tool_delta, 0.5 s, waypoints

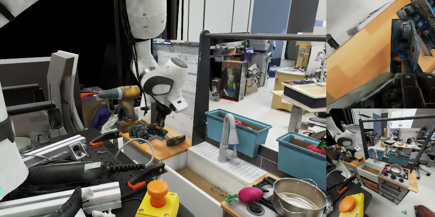R -28 412 965, -25 89 37, 2 -37 93, 5. Camera 512, 0 31 95, 100 0 0

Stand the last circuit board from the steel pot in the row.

R519513523532462437495
